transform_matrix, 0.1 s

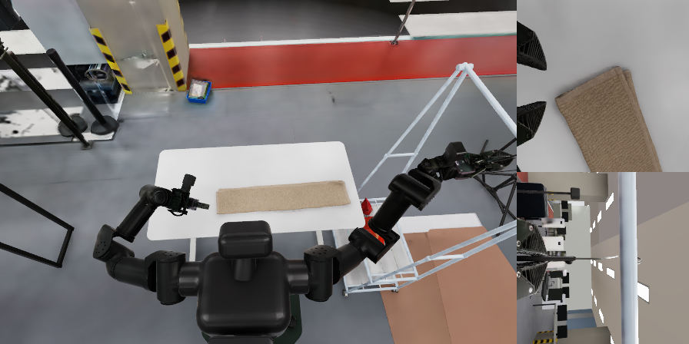R 325 -862 687, 1 -96 26, -100 -1 -1, 5. L 423 234 130, 28 -32 -90, -36 -91 21, 38. Camera -141 -40 1411, 51 -1 -86, -2 -100 0
right matrix: -0.008 -1.000 0.008 0.325 0.264 -0.010 -0.964 -0.862 0.964 -0.005 0.264 0.687; gripper: 0.005
left matrix: 0.888 -0.362 0.285 0.423 -0.268 -0.909 -0.319 0.234 0.375 0.207 -0.904 0.130; gripper: 0.038

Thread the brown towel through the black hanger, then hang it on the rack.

right matrix: -0.002 -1.000 0.009 0.327 0.261 -0.010 -0.965 -0.865 0.965 0.000 0.261 0.652; gripper: 0.000
left matrix: 0.887 -0.363 0.285 0.423 -0.269 -0.909 -0.319 0.234 0.375 0.206 -0.904 0.130; gripper: 0.037
